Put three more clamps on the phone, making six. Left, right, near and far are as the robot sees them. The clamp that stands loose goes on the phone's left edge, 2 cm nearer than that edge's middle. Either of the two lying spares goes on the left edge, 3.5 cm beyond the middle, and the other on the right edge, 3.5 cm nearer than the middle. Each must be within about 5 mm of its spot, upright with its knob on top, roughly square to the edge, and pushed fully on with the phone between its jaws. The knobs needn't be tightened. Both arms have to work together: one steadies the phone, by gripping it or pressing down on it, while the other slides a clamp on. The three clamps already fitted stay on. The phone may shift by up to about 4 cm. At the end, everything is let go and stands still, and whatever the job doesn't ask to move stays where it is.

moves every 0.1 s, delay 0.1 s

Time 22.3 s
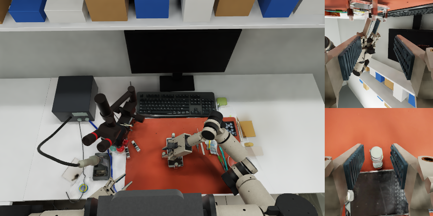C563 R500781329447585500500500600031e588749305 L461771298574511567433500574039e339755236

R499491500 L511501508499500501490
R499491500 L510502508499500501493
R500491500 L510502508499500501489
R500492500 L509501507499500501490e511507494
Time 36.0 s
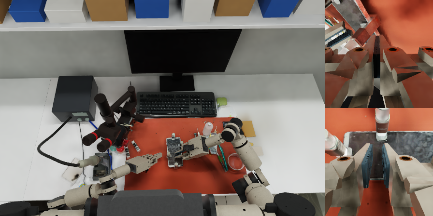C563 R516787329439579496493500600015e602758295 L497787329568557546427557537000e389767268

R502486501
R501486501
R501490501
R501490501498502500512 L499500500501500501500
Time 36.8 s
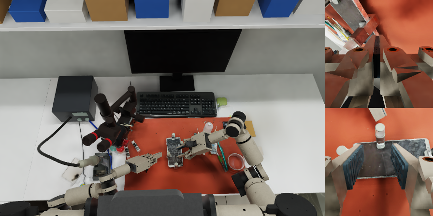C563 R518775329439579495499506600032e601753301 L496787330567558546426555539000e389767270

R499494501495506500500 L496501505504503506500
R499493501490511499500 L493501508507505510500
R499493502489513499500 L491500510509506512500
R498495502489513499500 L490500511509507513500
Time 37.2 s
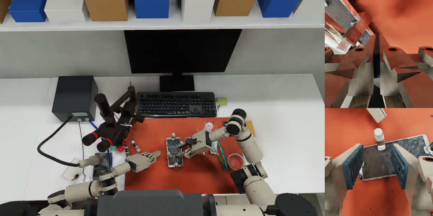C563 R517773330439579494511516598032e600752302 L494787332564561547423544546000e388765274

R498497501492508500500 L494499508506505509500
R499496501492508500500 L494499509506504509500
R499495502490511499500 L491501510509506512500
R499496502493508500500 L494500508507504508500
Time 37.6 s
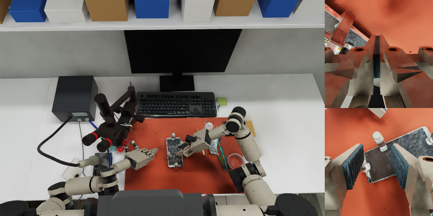C563 R517771330439579492528531591032e598751304 L490787336556567549422523558000e389761282

R499496501492509500500 L493500508506504508514
R499496501489512499500 L490501510508506512505
R498497501493508499500 L494500507505504509500
R498496502493508500500 L494500503501500506500
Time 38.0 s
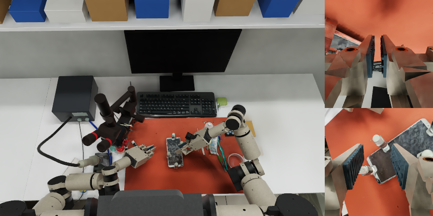C563 R517770331439579491539540583032e596750305 L488787339551569551423510564004e389758287

R499495502489512500500 L491501502499498506507
R499494502487514499500 L491501497494494503519
R498494502487514499500 L491501493490490499517
R498494502488514499500 L492501491489487498517
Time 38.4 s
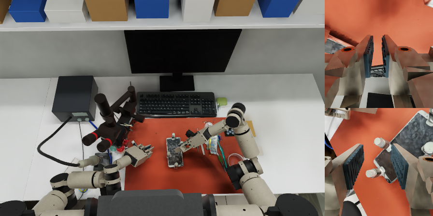C563 R516768332439578489554552566032e594749306 L484788339544575550419510558014e392756288

R498494502488514499500 L492501490488486498510
R498494502488514499500 L492501489488486497508
R499495502488514499500 L492501490488486498500
R500495501488514498500 L492502491489486498500e511498499
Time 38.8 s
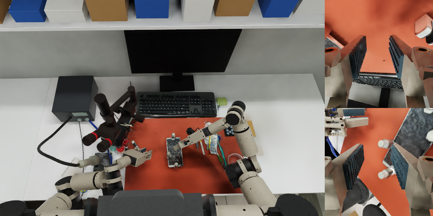C563 R515766332438577488567561542032e592748307 L480789334538581544409522536028e398757286

R500496500489514497500 L492501493490485498500e509498500
R501496499490514496500 L491501496492484499500
R502496499490515495500 L492501498493483499500
R501497499490515495500 L491501499493483499500
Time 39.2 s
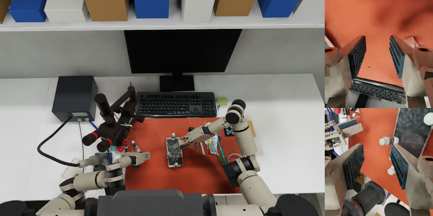C563 R516764332440579488578561515032e591747308 L477789332530586540405529510028e403757285

R501497499491514495500 L491501499494483499500
R502496499491514495500 L492501499495483499500e506496503
R502497498491513495500 L492501499496484499500e504495506
R501498499495508497500 L494500501498490500500
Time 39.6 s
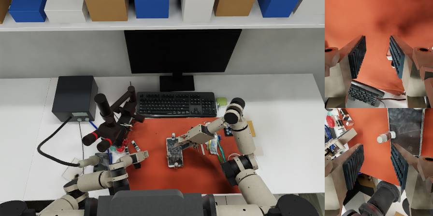C563 R517763332445583489583553486032e588745310 L473790331521590539407531479028e407756283

R501498499494509497500 L495500501498491500500
R502497499492513496500 L494501501497488499500
R501497499495509497500 L496501500498492500500
R501498499494509497500 L497500499499496500500e497495510
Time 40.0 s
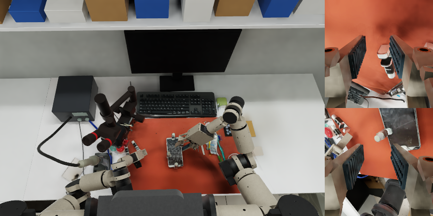C563 R518762331448585490583548471032e586743311 L471791331517591539411531467028e409756284

R502497499491513495500 L497500500499496500500e494494512
R502497498490514495500 L496499502
R501497498491514495500 L498499500
R501498499495508497500
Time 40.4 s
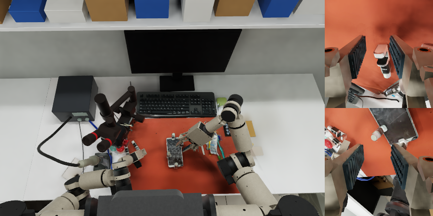C563 R519761330452587488578537450032e584741312 L471791331516591539413531463028e408754286

R501498500495507498500 Le495495509
R501498499493511496500 Le494494511
R501497499494509496500 L499499502
R501497499494508497500e504493505
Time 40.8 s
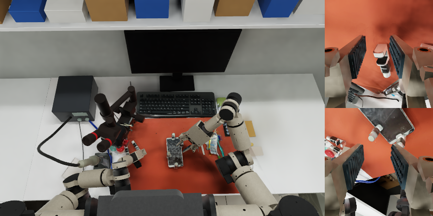C563 R519760330455588487572527437032e582739313 L470791331515591539413531462028e407753288

R501498499494509497500e506494505
R502499500495509497500
R501499499496506498500 Le494494510
R501499499496506498500 Le494494511
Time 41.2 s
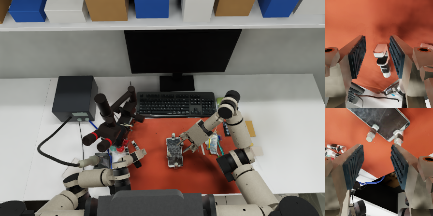C563 R520760330458589485564518426032e582737315 L471791331515591538413531462028e406753289

R501498499495508497500
R501498499494508497500
R501498500495507498500e505494504
R501498500496507498500e506494504
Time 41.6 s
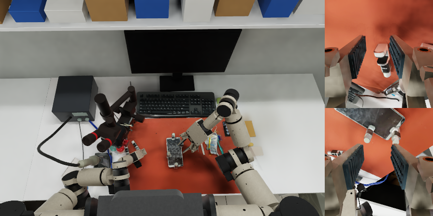C563 R520759329459590482556509418032e581735315 L470791331515591539412531463028e405751291

R502499499495508496500 Le495494509
R501499499495507497500 Le495494509
R500499500497505498500
R500499499497505499500
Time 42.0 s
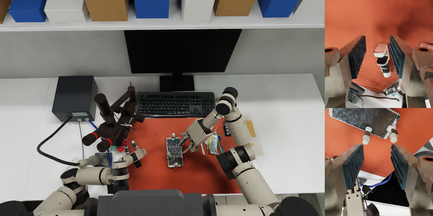C563 R521759329462590481547501412032e582733316 L471790331515591539413531462028e404750292

R500499499498503500500
Re505497502
Re505497502
hold
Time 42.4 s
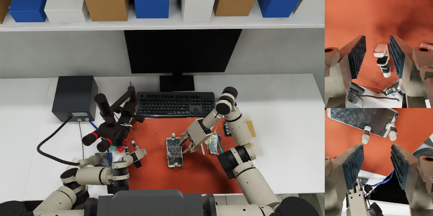C563 R521758329461590480545500411032e583733317 L470791331515591539412531463028e404750293

hold
hold
hold
hold
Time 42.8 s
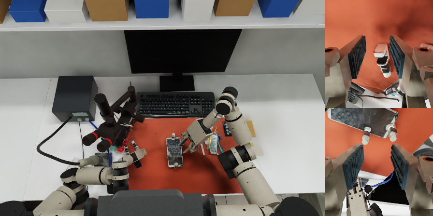C563 R521758329461590480545500411032e583733317 L471791331515591539412531462028e405751291

L501500501e502503496
L504499503501500499500e509509485
L505500504e515515474
L501504502501499500500e519516467
L496507499500498502500e517514468
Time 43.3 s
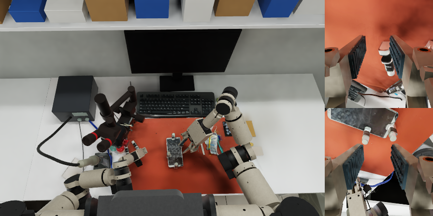C563 R521758329461590480545500411032e583733317 L472790333516590540413532463028e408754286

L496507498e513508479
L499504498e505503491
hold
hold
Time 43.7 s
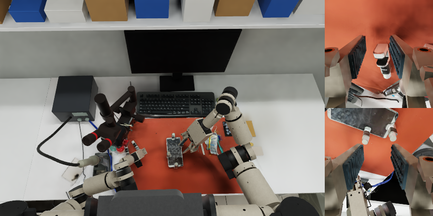C563 R521758329461590480545500411032e583733317 L471792333514591540413530462028e413757279

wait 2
L499501502
L498502503501500501500
L497503505502499501500
L497504508503499501500e489497512
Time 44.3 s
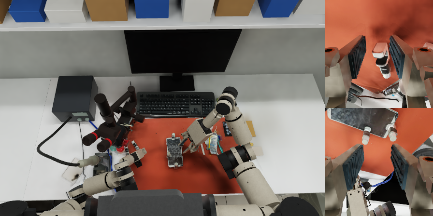C563 R521758329461590480545500411032e583733317 L470793334513590541413530462028e412757279

L496504508503499501500e487497515
L495502509503499501500
L497501506
L498501504502500500500
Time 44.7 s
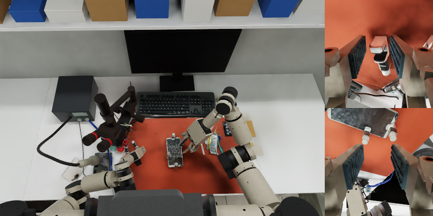C563 R521758329461590480545500411032e583733317 L468794337511589545413531462028e408757282

hold
Le497497506
L500500500500500500491e498497507
L500499501500500500491
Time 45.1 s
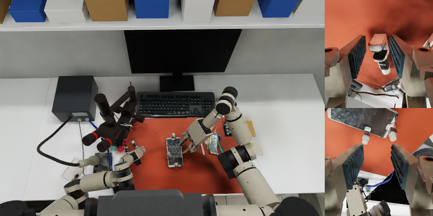C563 R521758329461590480545500411032e583733317 L468794337512588546413531462027e407757283

L500500500500500500483
L500500500500500500485
L500500500500500500485
L500500499500500500491
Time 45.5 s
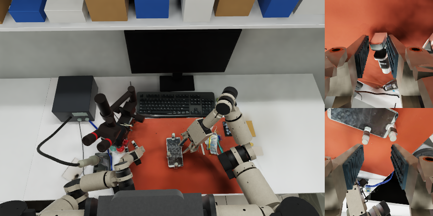C563 R521758329461590480545500411032e583733317 L468794337512588546413531462021e407757283

L500500499500500500491
L500499500499500500491
L501498500
L503495498500502497490
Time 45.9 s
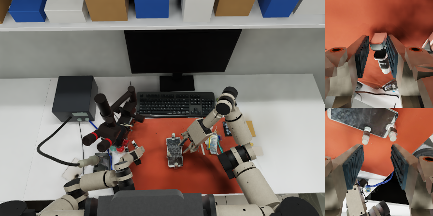C563 R521758329461590480545500411032e583733317 L468794337512588546413531462020e406756284

L504492495500503494490
L505492494499504493487e485501506
L507491493499505492492e483501507
L505492496499504493492
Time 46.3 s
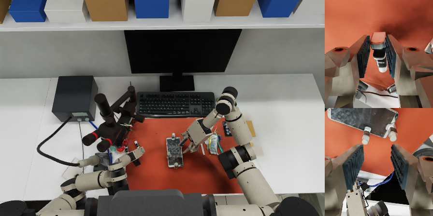C563 R521758329461590480545500411032e583733317 L471791335522587544414539466018e403757284

L506493494499504492492
L508491493499505491490
L504495496499503495490
L502497498500501497490
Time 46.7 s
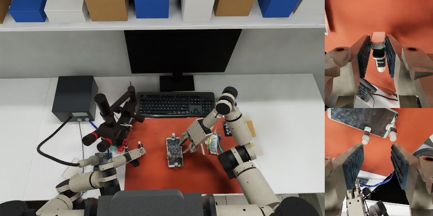C563 R521758329461590480545500411032e583733317 L474787333534584542417548471017e398759284

L503497497500502497490
L501498498e494499503
Le496498504
hold
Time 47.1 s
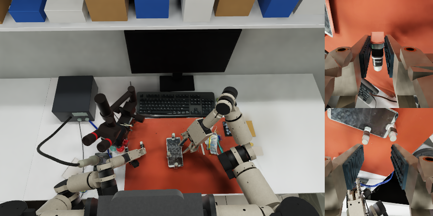C563 R521758329461590480545500411032e583733317 L474787332538583541418551473015e396759284

hold
hold
L501500501501502500490
L501500501502503501490
L502500501504507503490
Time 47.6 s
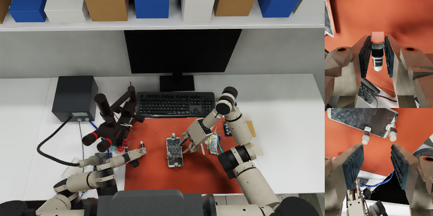C563 R521758329461590480545500411032e583733317 L475787332538583541418551474016e395759284

L504500502506511503490
L504500503508513504490
L504500503509515505490
L505500503509515505490
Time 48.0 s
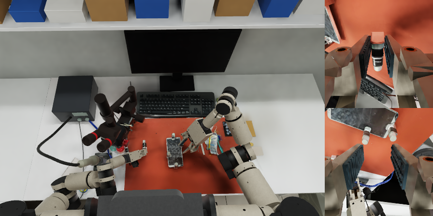C563 R521758329461590480545500411032e583733317 L476787333541581543412548493016e392758287

L505500503510515506490
L504500503510515506490
L504499503510514505490
L505499503510514505490
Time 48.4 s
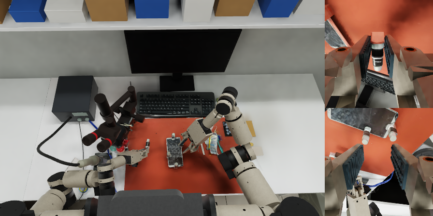C563 R521758329461590480545500411032e583733317 L478786334543578544410539520016e389755290

L505500504510515506490
L504500504510514506490
L504500503510514506490e495497504
L505500503510514506490e495497504
